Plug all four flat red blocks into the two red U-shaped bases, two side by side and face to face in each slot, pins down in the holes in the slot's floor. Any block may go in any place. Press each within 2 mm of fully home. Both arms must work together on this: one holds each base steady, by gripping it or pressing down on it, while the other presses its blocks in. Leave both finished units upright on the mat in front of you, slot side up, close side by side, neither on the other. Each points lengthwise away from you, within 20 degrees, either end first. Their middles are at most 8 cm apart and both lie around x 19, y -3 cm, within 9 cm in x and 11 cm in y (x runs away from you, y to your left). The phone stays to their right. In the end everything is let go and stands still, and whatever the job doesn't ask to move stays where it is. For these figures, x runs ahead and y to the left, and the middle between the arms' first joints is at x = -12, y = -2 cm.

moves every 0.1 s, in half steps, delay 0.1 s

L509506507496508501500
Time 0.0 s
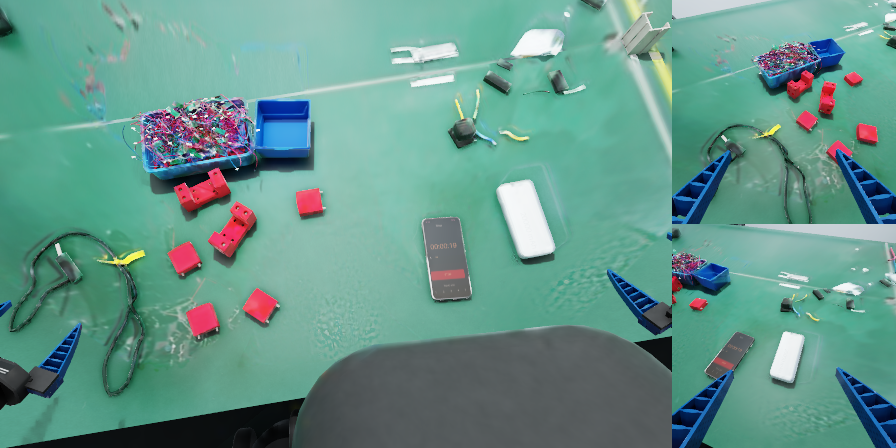C572 R601662293460558571587499549101e598635187 L399665273525558577596498471101e422640174

L518512515492518503500
L541524534485540508500e415458528
L558534549478558513500e385442556
L571542557473570518500
L576544562474574523500
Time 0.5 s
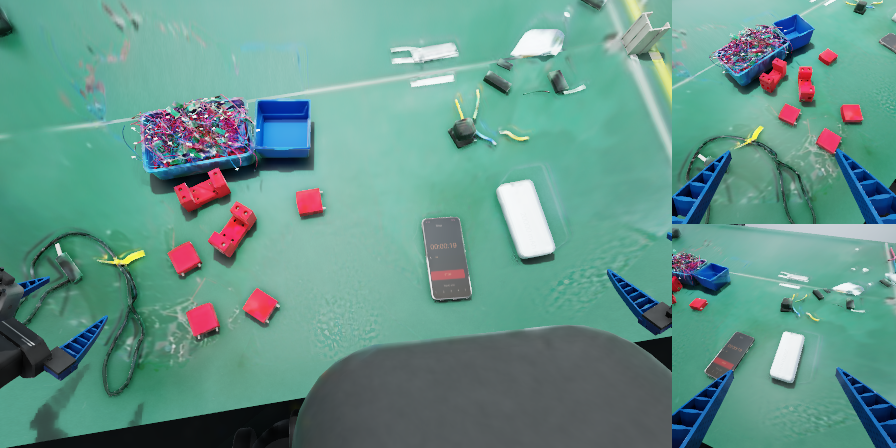C572 R601662293460558571587499549101e598635187 L409671280542570558582498442101e407633184

L575542566478576527500e411442653
L573542567482576530500e435438666
L571544565485576534500
L573542567491576535500
L575540570497574534500
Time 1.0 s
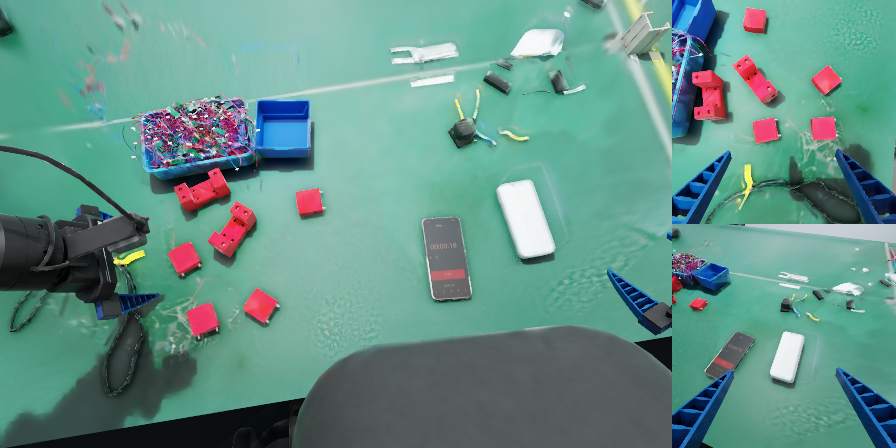C572 R601662293460558571587499549101e598635187 L427684295544589512528499404101e392623223

L579542570499574534500e554478655
L577544570503574535500e566476641
L572546571509574534500
L566550560510564528500
L556552549511554524500
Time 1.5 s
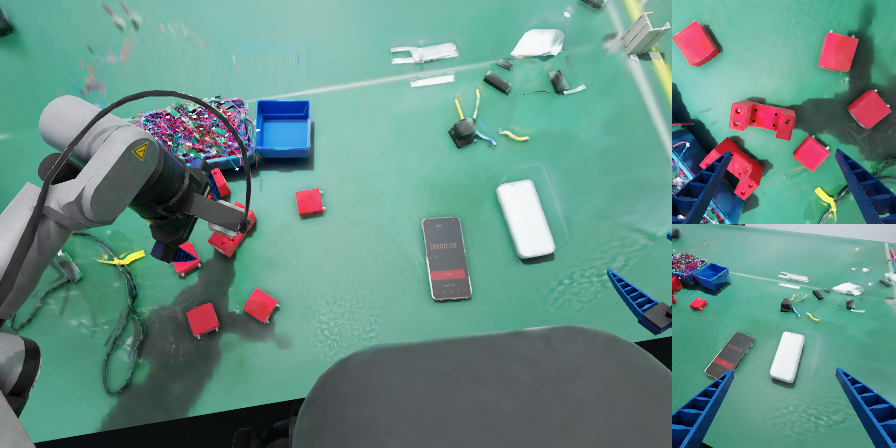C572 R601662293460558571587499549101e598635187 L445696312516599494463500407101e407621257

L528546526506528513500e537492536
L513538506502508502500e512486518
L492520501
L496506499
hold
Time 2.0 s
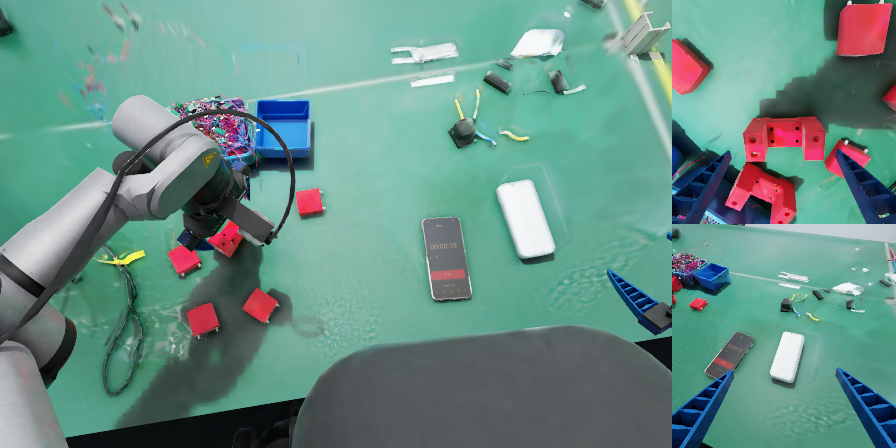C572 R601662293460558571587499549101e598635187 L451705317507600496447500415101e415621265

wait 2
L496512501
L492522501
L496540497
L501554496e515506506
L501544494e513500510
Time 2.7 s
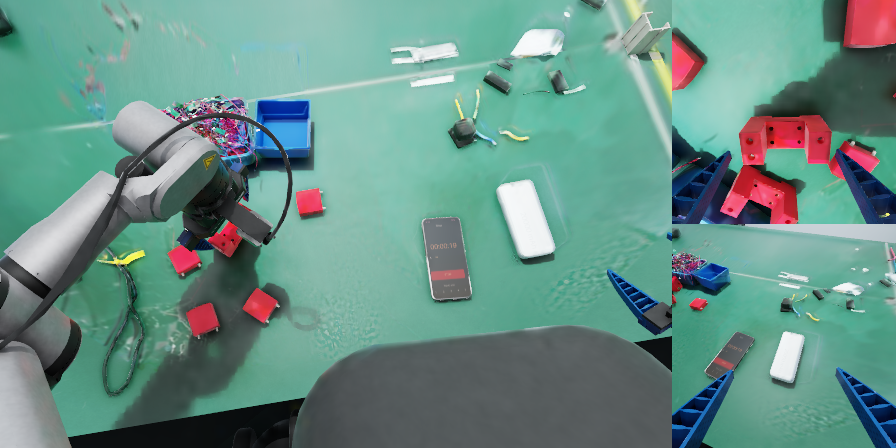C572 R601662293460558571587499549101e598635187 L450710317508600496447501415101e416623265

L498526498
L502512500
L504506499
hold
hold
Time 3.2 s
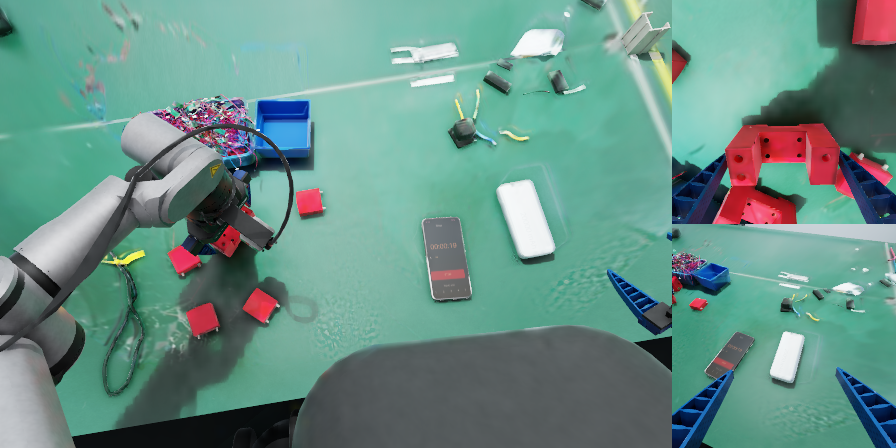C572 R601662293460558571587499549101e598635187 L450715317507600496447501415101e417623266

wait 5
L500500500498500500460
L500500500498500500460
L502498500500498500460
L502498500500500500460
L498498500500500500460
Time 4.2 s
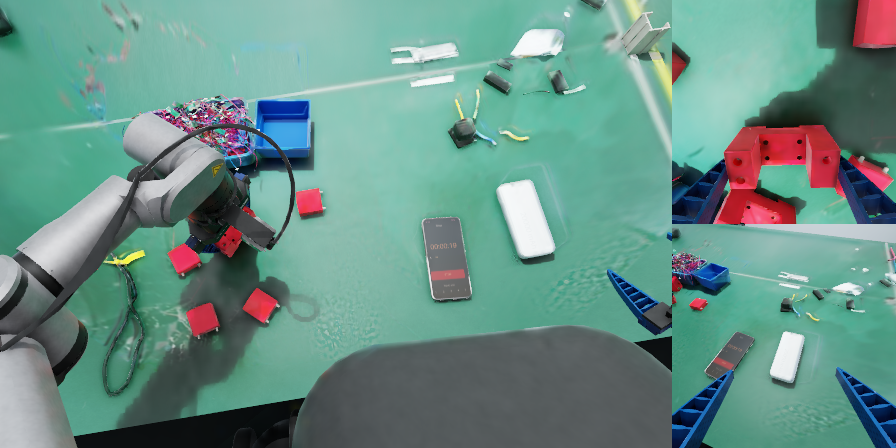C572 R601662293460558571587499549101e598635187 L450716317508600495447500415090e418623266

L498486500
L498474500
L504444503
L508422503
L551424493502484500490e490454515
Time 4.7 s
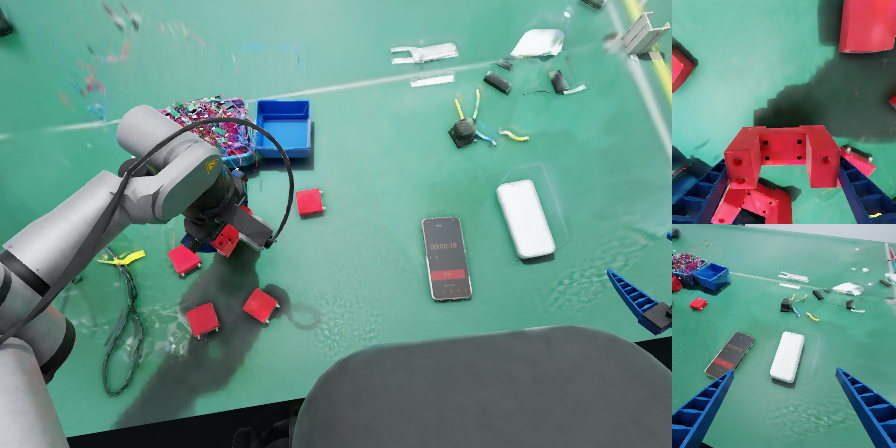C572 R601662293460558571587499549101e598635187 L450708316507600494448499415090e416620266

L594440479502468500490e509462524
L620464467502466500490
L623482463500464500490
L629496460500464498490
L629500464502462498490e566502532
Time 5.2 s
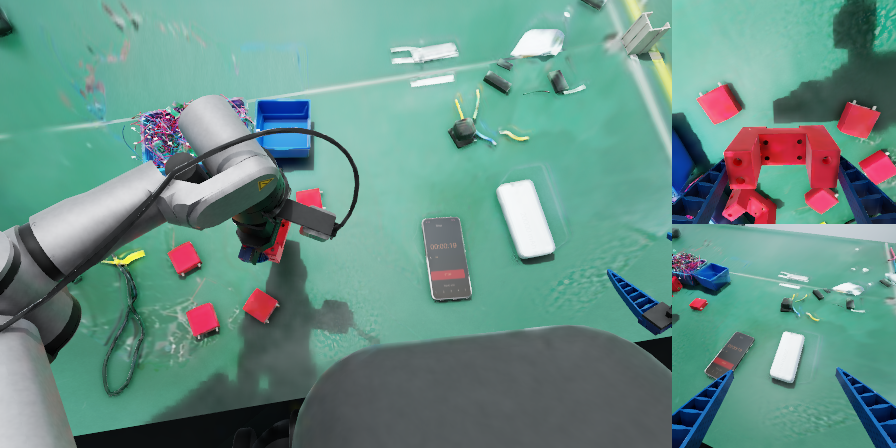C572 R601662293460558571587499549101e598635187 L474698310508600498478499402090e422616271

L629504462500462500490e576498533
L625506464500464500490
L618516465500466500490
L610524468500468500490
L580540475500476500490e574506507
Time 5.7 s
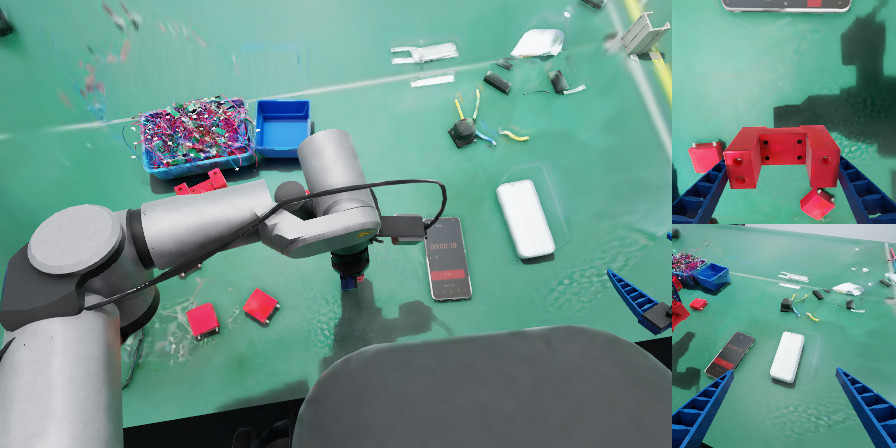C572 R601662293460558571587499549101e598635187 L506701301509600501514500401090e440619277

L553554483500484500490e556504502
L519556497502492502490
L508552497
L498538498
L501524496
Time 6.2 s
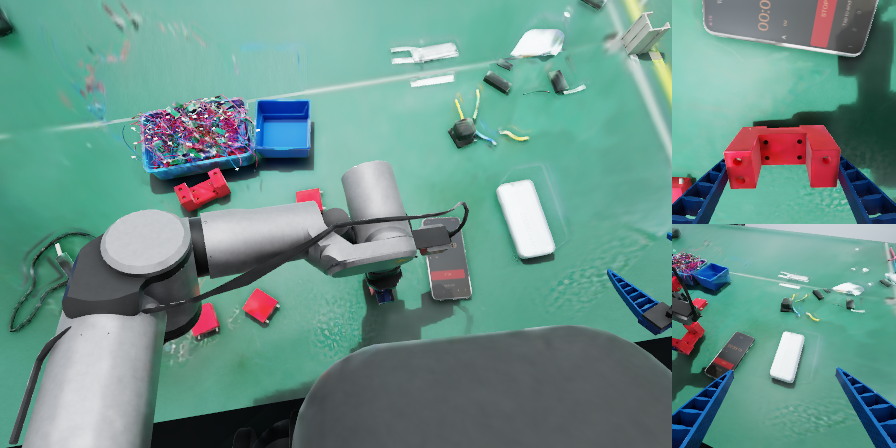C572 R601662293460558571587499549101e598635187 L515713298509600502524500403090e452622277

L502510498e508494503
L502504498e505490505
hold
hold
hold
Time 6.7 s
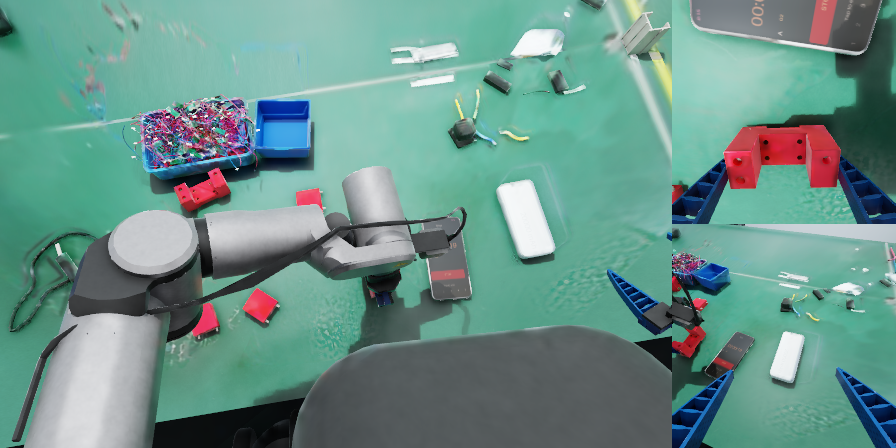C572 R601662293460558571587499549101e598635187 L515715298509600502524500403090e453622277

hold
L500500500500500500514
L500500500500500500512
L498484500500500500511
Re512476488 L496470499
Re514474486 L491438505500514502500
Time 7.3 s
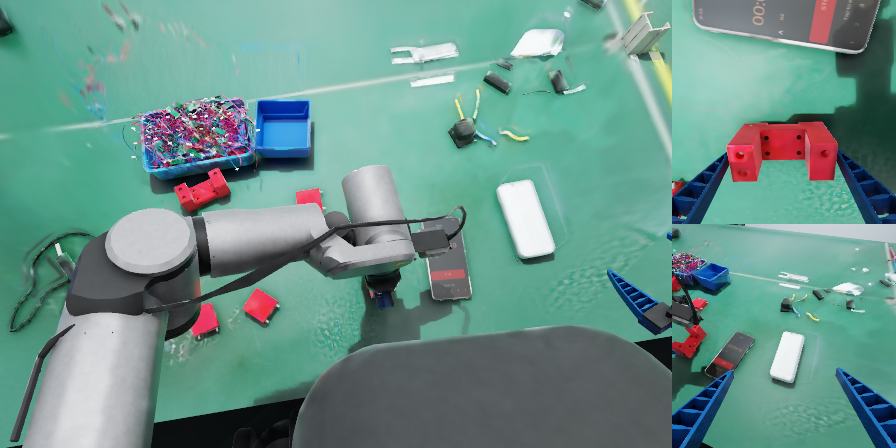C572 R601662293460558571587499549101e598635187 L515713298508600502524500403100e452621277

R501504496 L487416508500526502500e482436524
L478434523501554504500e491438521
L469466532503578508500
R490506503500494500500 L463488533503582510500
R477512503498488500500e516484500 L465492535503582510500
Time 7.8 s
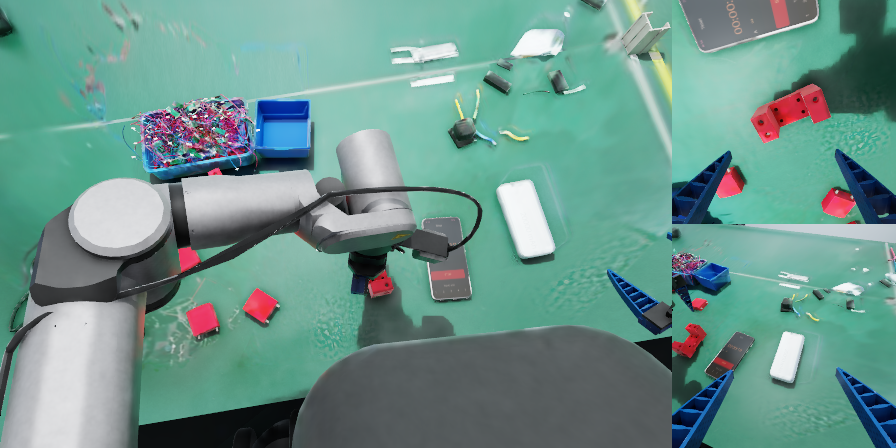C572 R600662293460558571587499550101e600633186 L509700302504600499478500403100e450610281

R447526504496476499500e526488514 L465498535505584509500
R426538507494464497500 L467500534507584509500
R407546511494454497500 L465504533507584507500e487478504
R403546514497452495500 L469504532507584505500
R399548514497452495500 L465506533509582505500
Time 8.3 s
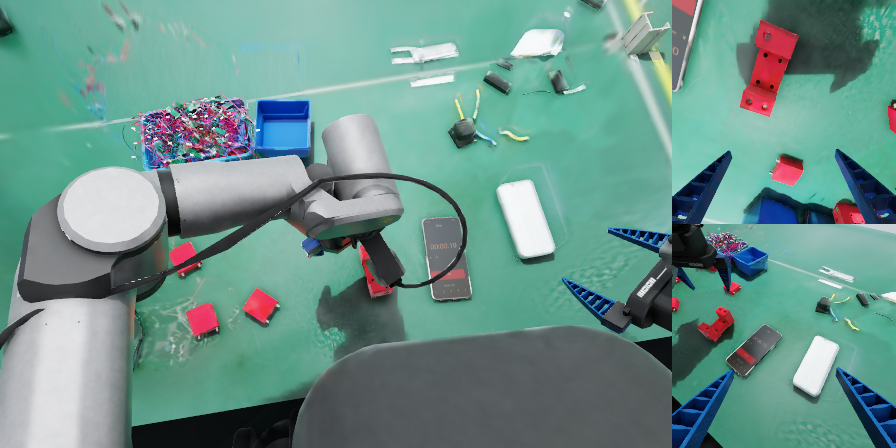C572 R584671294443562555569499572101e606632194 L501700310498600504415500448100e448606282

R399548512497450495500e543496579 L467508532510584503500
R399548512497450495500e544492589 L467508532510584501500
R402550510495450493500 L465510531510584499500
R401548512497450493500 L465512529508584499500
R399546514499450494500 L465514529508584497500e446516484
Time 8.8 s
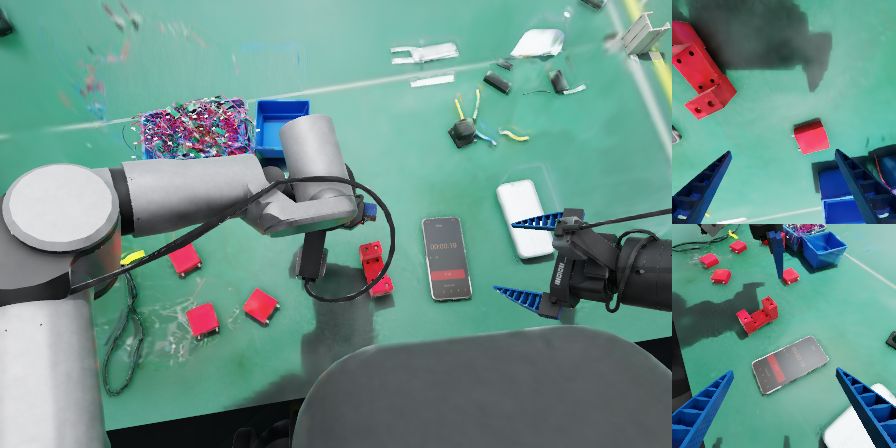C572 R559684297429566524531499595101e613634215 L493701319504599514403500525100e438603281

R401548514499452494500e491510618 L468514528507582495500e446522480
R401548514501452494500e480506620 L468514528505574495500
R444530510501472496500 L479508517503544496500
R444530508501474496500 L481510517503542494500
R463524503498482498500 L490508513503538494500
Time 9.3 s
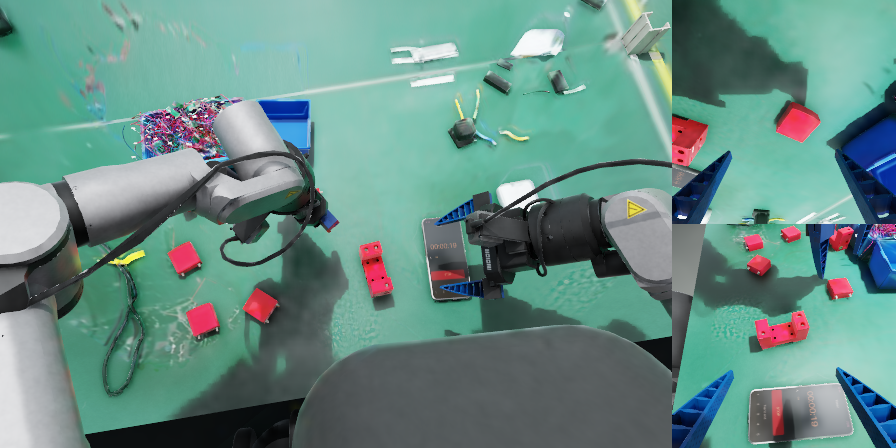C572 R538694299429570497495499600101e610637240 L486704326516598513438500579100e429606278

R441528505500474498500e472500569 L477512519503540496500
R463522503500482498500e489488551 L488508512501538496500
R463526503500486498500 L484520516501540494500
R465540501501486496500 L488528516501554492500
R464536497498490500500 L489536508499530496500
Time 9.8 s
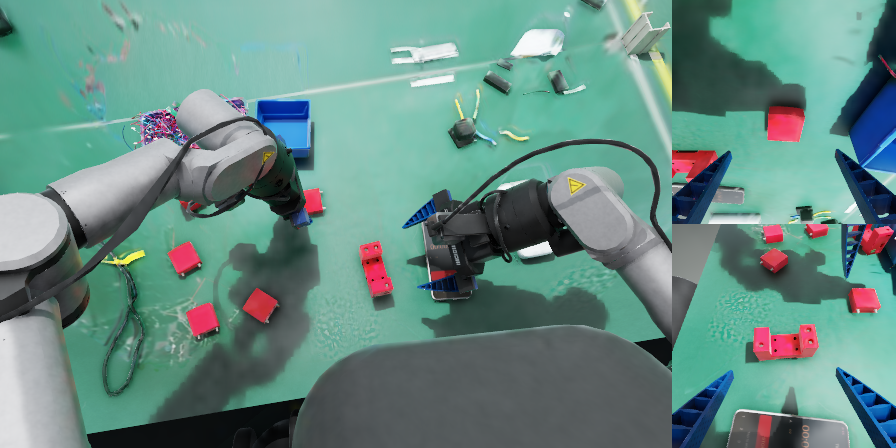C572 R527701300432572486478499598101e604638251 L481707331524597507476499597100e428610277

R480524497 L500536500
R496514497e505492507 L505524495
R498506498e510490503 L503510496e503516494
R504504501 L504502499
R502504500 L505502495
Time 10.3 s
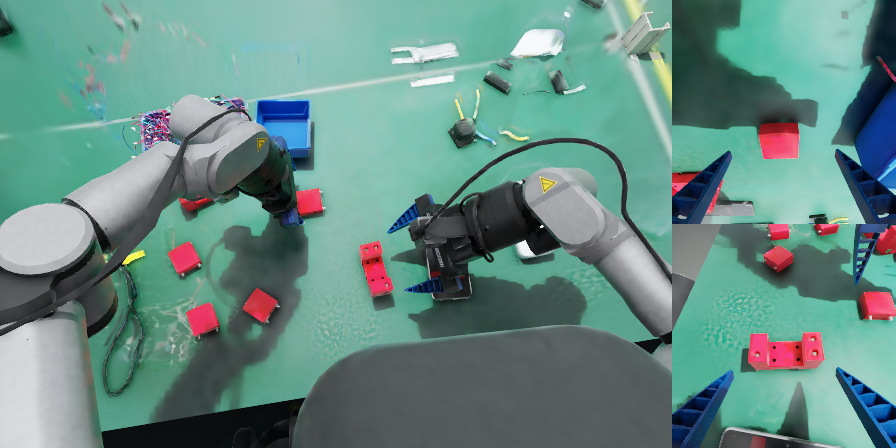C572 R523705300432571483475499597101e600639255 L480712332525597505483500599100e432616276

R502504498 L505502497
R502504498 L503502496
hold
hold
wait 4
R496506499 L502508498500500500464
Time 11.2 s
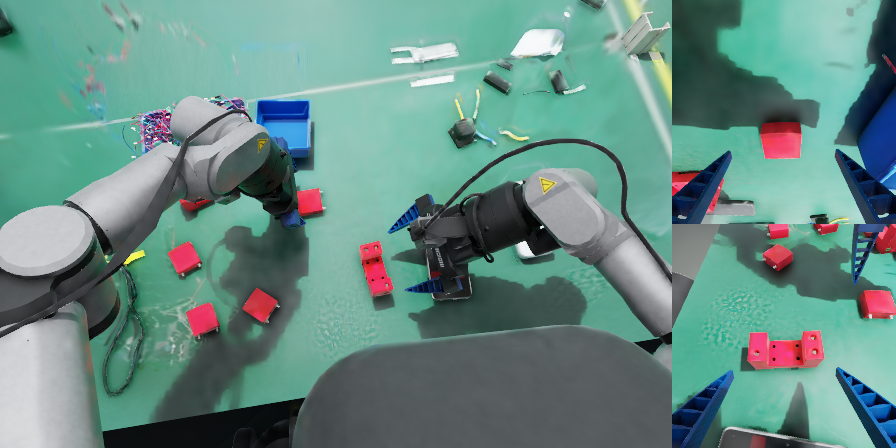C572 R523705300432571483475499597101e600639255 L480712331526597504483500599100e432617276

R490512499 L504518499500498500464
R476522497502500498500 L502532500500498500476
R468530495 L498542500500500500494
R467530493 L498536498
R469528493 L498524500
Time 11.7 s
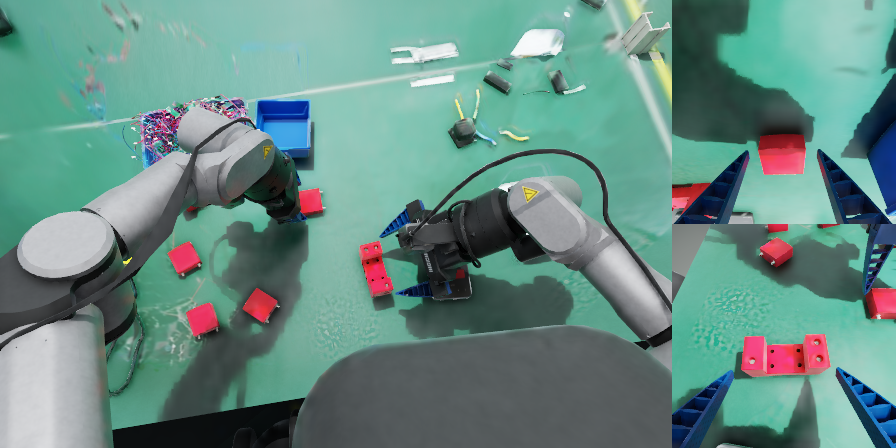C572 R519711299433572484476499597101e598641255 L481719331526597504483500599066e435620275

R476520497e484504510 L500510502
R484512498e490500511
R494504501
hold
R497498504
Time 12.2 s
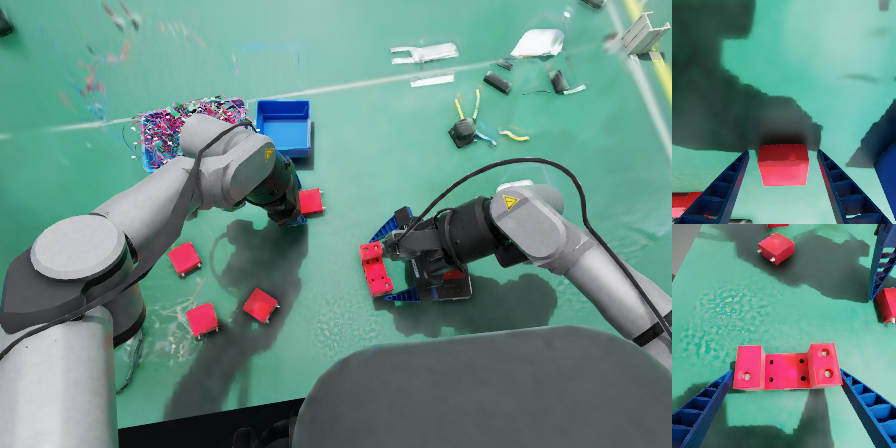C572 R516715298433572484476499597101e595643256 L481721331526597504483500599066e437622275

R498498502
hold
hold
R498500500500498500460 L500498500500500500460
R498500500500498500460 L500498500500500500460
R500500500498500500460 L500500500500500500460
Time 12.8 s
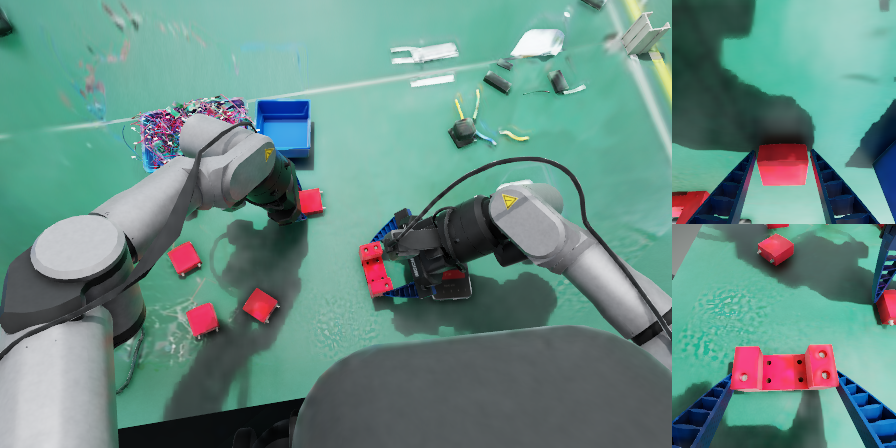C572 R515714298433572484475499597090e595643256 L481721331526597504483500598049e437622275

R500500500498500500460 L498500502500500500460
R500500500500500500460 L498500502500500500460
L500500500500500500460
L500488500
L500476500
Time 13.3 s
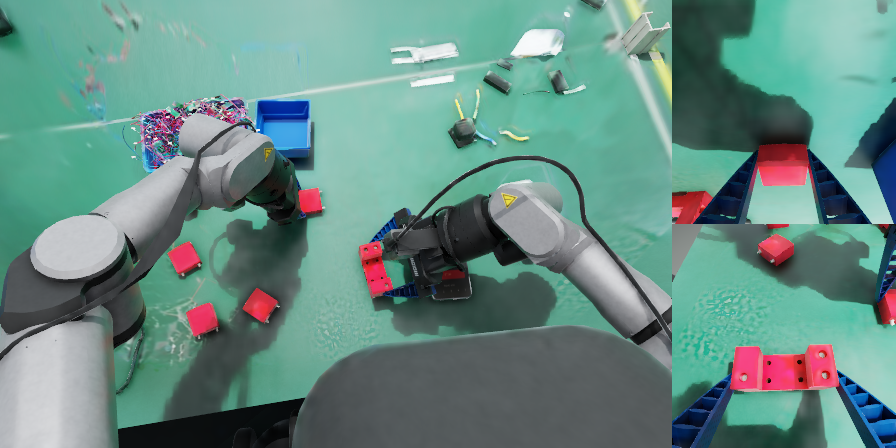C572 R515714298433572483475499597090e595643256 L481720331526596504483500598045e436621275

L498448500501492504490
L499428496501484506490
L503438490500468512490
L501468490500466512490
L507476483500460514490
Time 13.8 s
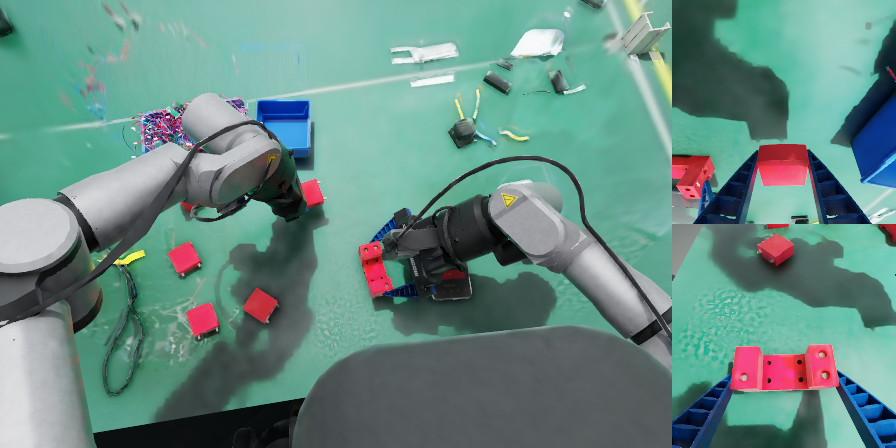C572 R515714298433572483475499597090e595643256 L482708329520598508464500593045e430612277

L497482490500464512490e501488504
L507480483496452516490e519494509
L510482473491426519490
L523478469489422521490
L516480472485422520490
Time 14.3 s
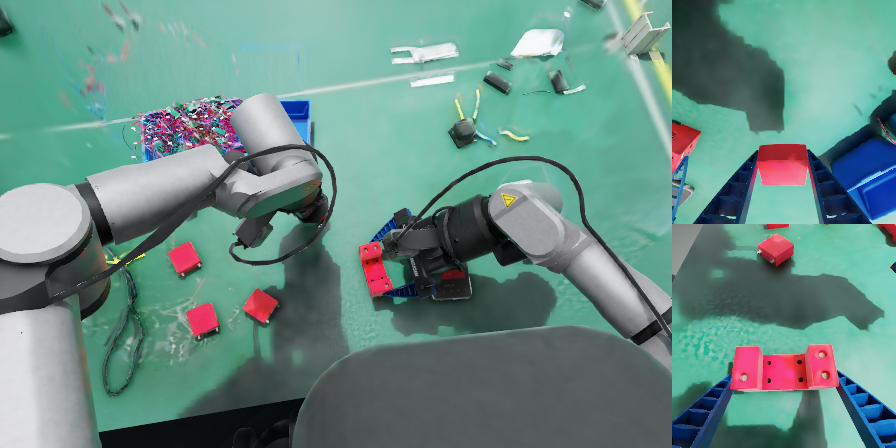C572 R515714298433572483475499597090e595643256 L483704323500600508421496562045e435609279

L514484472482418515490
L516484472480418511490
L518486472475418508490
L520486473473418506490
L524488473469416502490
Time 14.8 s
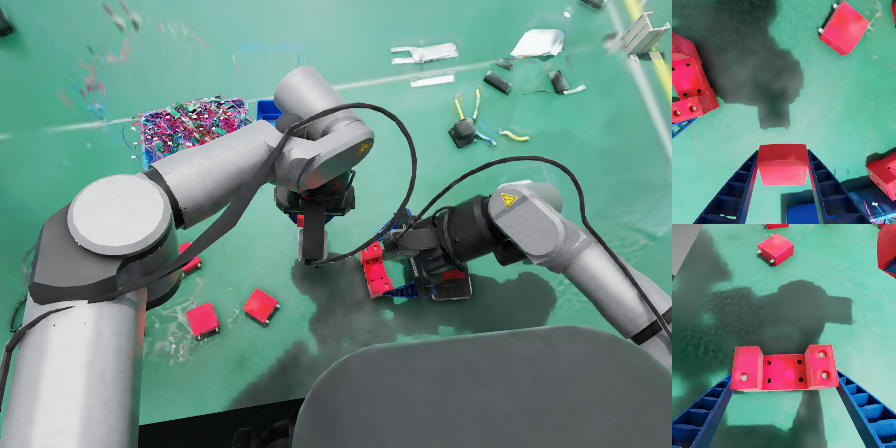C572 R515714298433572484475499597090e595643256 L487700315491598482401489492045e451610281

L524488471468416495490
L526488472465416489490e543506494
L526490473464416485490e519508497
L523490483466418481490
L525492481468420473490
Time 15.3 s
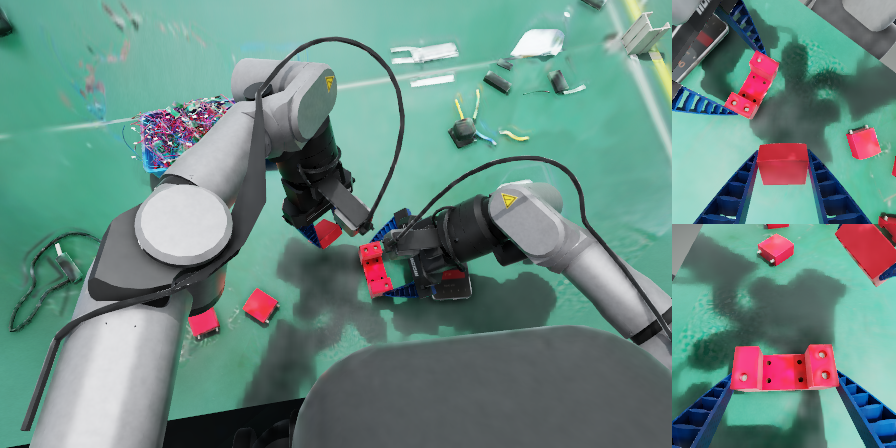C572 R515714298433572484475499597090e595643256 L495696307525586456432483429045e458613279

L529494480467420463490
L536492475470422455490
L538494477475422450490
L540492476480422444490
L538498477485428447490
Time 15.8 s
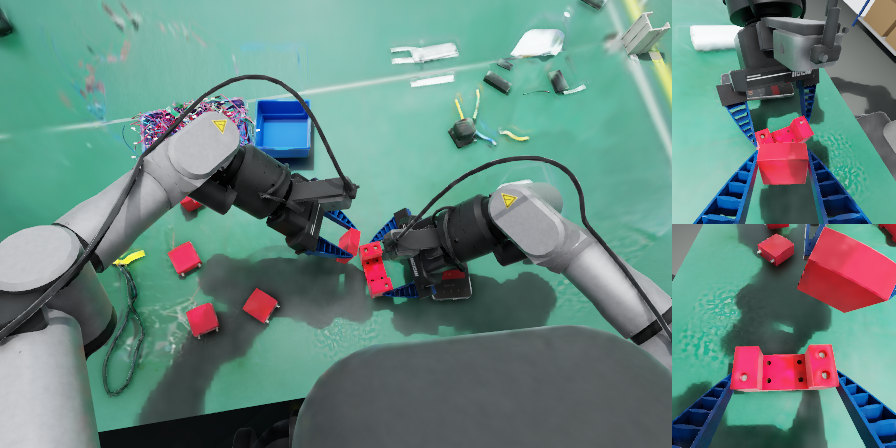C572 R515714298433572484475499597090e595643256 L506693304580555477488476404045e427623270

L538502477491432450490
L541510484495450463490
L540520488495466477490
L535514499498484488490
L525512498499496496490e522526485
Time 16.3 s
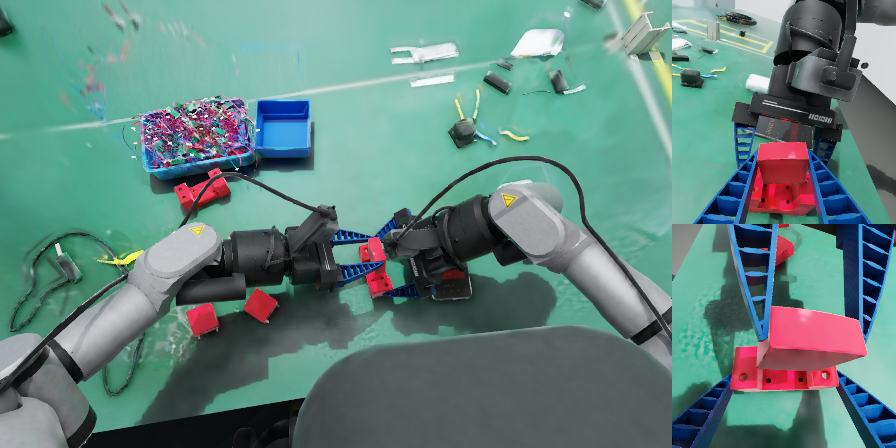C572 R515714298433572484475499597090e595643256 L516695301596526515523470407045e415641247

L509508505e513514494
L504502501
hold
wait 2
L496508497500500498490
L493516495501500496490
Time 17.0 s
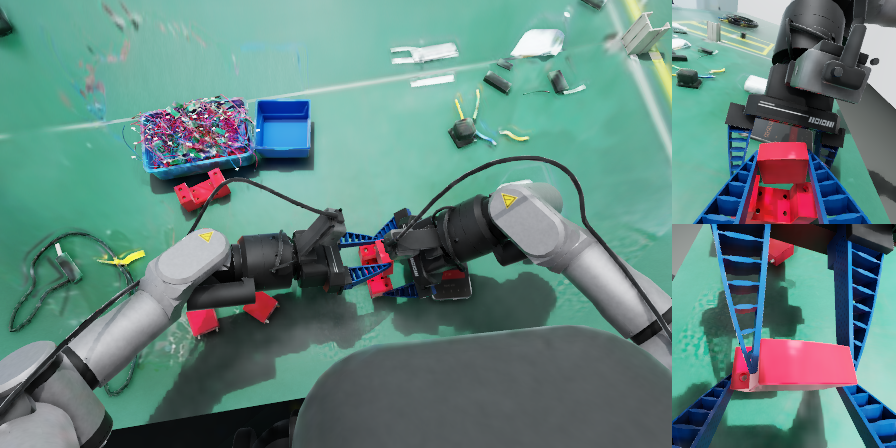C572 R515714298433572484475499597090e595643256 L518696301596524516523469408045e418644245

L494514497
L498512500
L500512500
L500512500506498501490
L500508500512498502490
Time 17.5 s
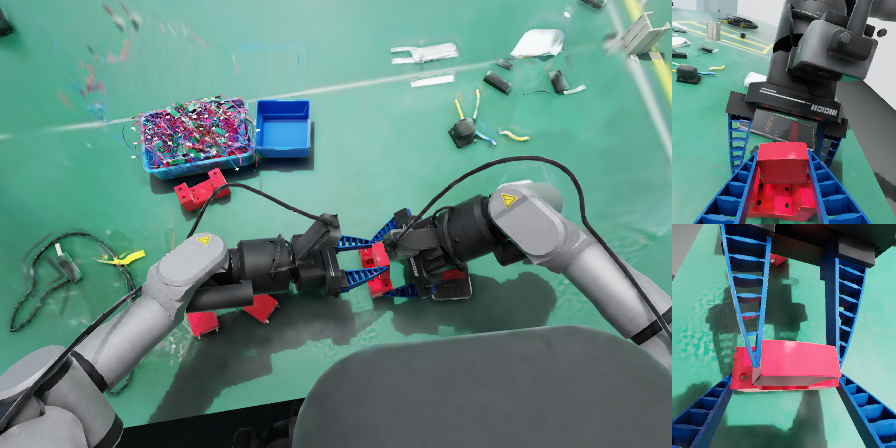C572 R515714298433572484475499597090e595643256 L517700300596523516523470407045e420646244

L503504496520500505490
L505504497527500506490
L501504494527500506490
L499506492525500506490
L501508494520500505490
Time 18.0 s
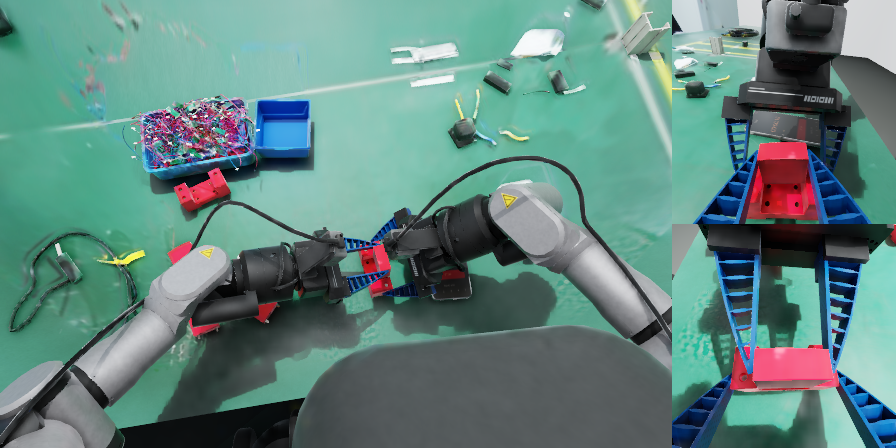C572 R515714298433572484475499597090e595643256 L518701299595524521524491403045e420648240

L501512494512498504490
L503512496508498501490
L501512496
L500512498
L500512500
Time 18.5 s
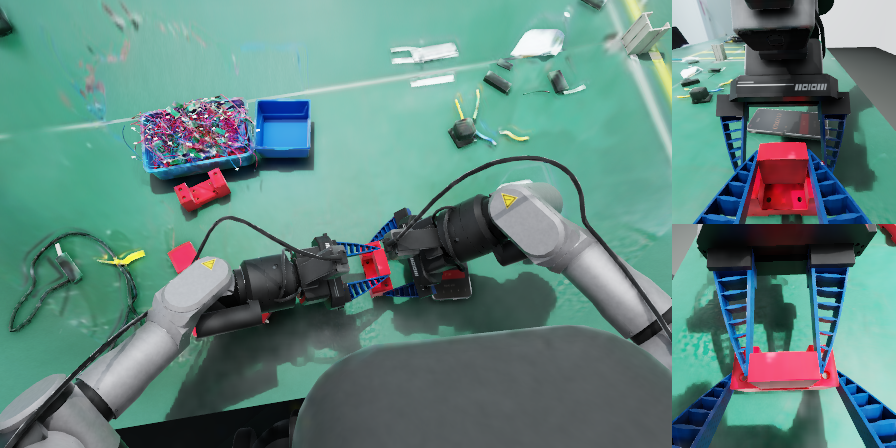C572 R515714298433572484475499597090e595643256 L518704298594524524525500403045e421650236

L500514500
L500514500
L500514500
L500514500
L500514500
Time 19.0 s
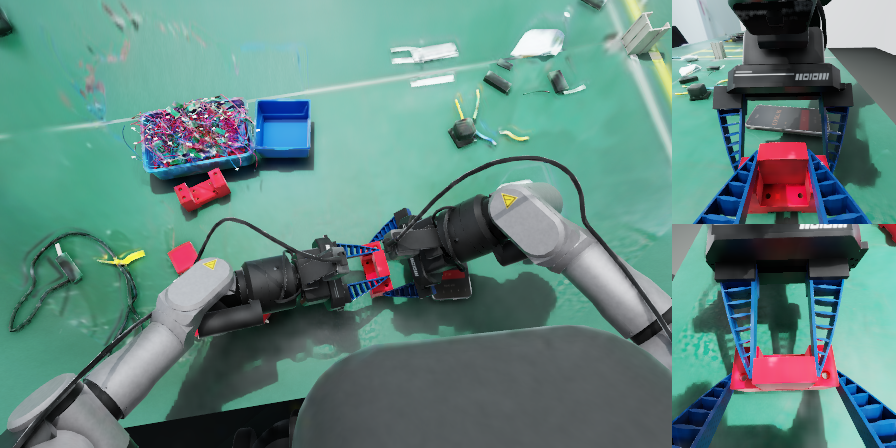C572 R515714298433572484475499597090e595643256 L518706298594523524524500403045e423651236

L498516500
L498508500
L498508500
L498508500
L498508500
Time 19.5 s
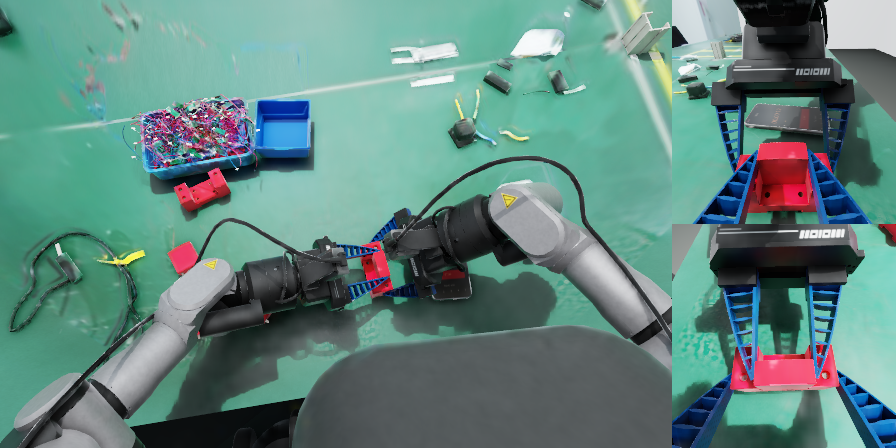C572 R515714298433572484475499597090e595643256 L518707298594523524524500403045e424652237

L498508500
L498508500
L498508500
L498508500
L498504500500500502520
L500500500500500500520
L486494496500500500518
L475486494
L443478490499486508500
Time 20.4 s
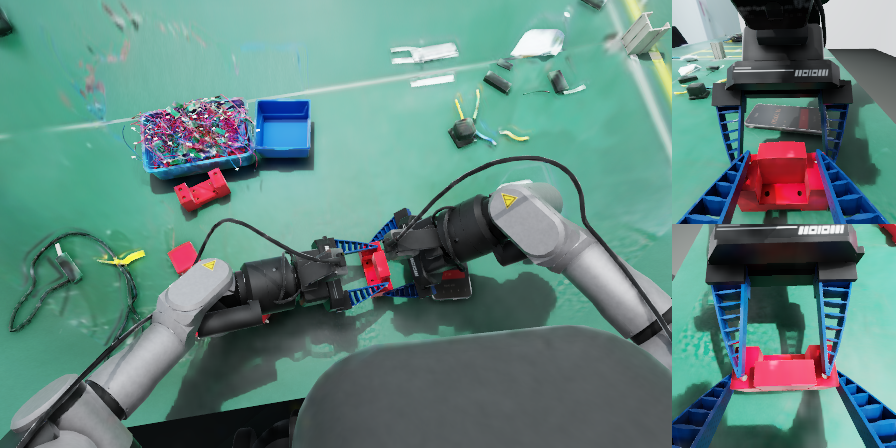C572 R515714298433572484475499597090e595643256 L517707298594523524524500403063e422650235

L422472482495474518500
L427486477488464527500
L460494482489470521500
L481494481491472519500
L471496488491470519500
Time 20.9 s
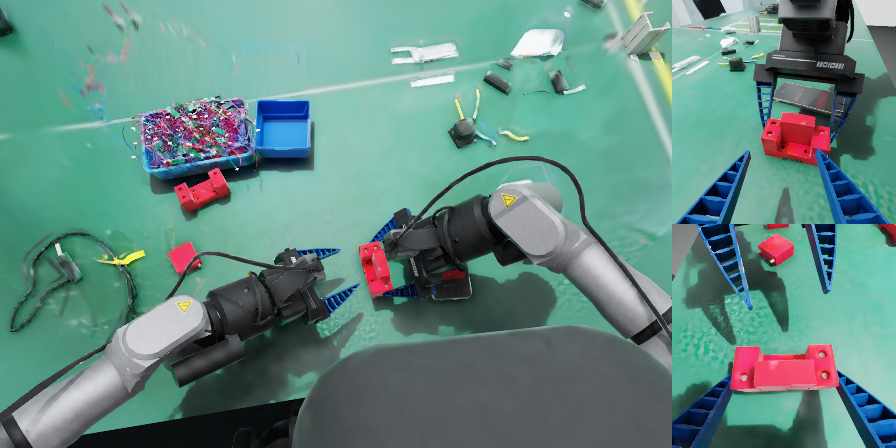C572 R515714298433572484475499597090e595643256 L502703296580539545550499413063e404640228

L470492485487466520500
L469502487485470518500
L470500485480464523500
L471502492483470518500
L476496484475462517500
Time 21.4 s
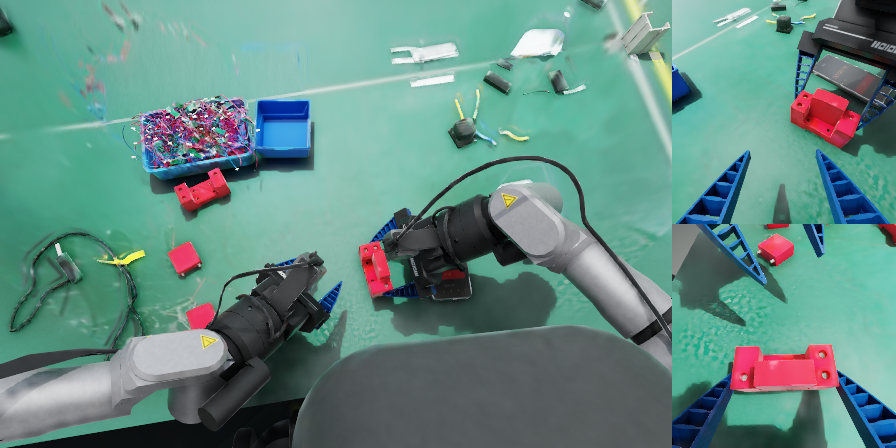C572 R515714298433572484475499597090e595643256 L493702295554559560575500434063e400629240

L453504487466442523500
L464496481459436520500
L462496486457434516500
L465494493456434508500
L461496492455434504500
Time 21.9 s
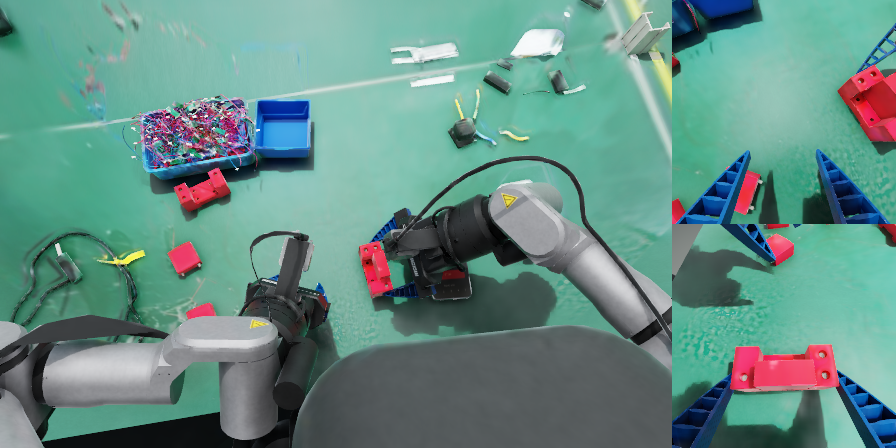C572 R515714298433572484475499597090e595643256 L481704290509586551599500483063e409634249

L458498496454432497500
L458500494455432491500
L456500494458430486500
L455504491456430481500
L451508491459430476500
